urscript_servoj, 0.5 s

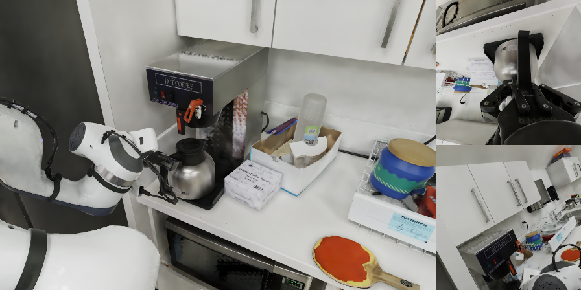R joints -58 -56 114 -137 4 184 71, 449 426 147, 77 2 -63, -2 100 0, 27. Camera -6 -202 703, 61 58 -54, 69 -72 0
servoj([-1.0148, -0.9798, 1.9846, -2.3942, 0.0699, 3.2196, 1.2477])
rq_move(176)

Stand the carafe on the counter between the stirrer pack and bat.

servoj([-0.9586, -0.9536, 1.9467, -2.4401, 0.0578, 3.2208, 1.2427])
rq_move(254)
